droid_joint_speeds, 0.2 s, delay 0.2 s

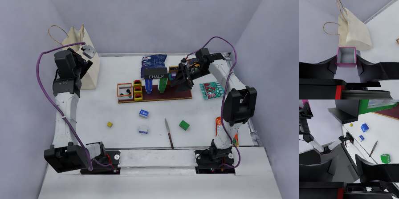R joints 10 106 95 -69 -62 13, 303 -90 249, -9 88 -46, 1 -46 -89, 59. L joints 9 68 75 -28 -4 48, 368 402 356, 91 22 -36, -12 -70 -71, 57. Camera -171 40 954, 49 0 -87, -1 -100 0

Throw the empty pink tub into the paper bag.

[0.00, 0.00, 0.00, 0.00, 0.00, 0.00, 0.27, 0.29, 0.17, 0.04, 0.30, 0.40, -0.51, 0.46]
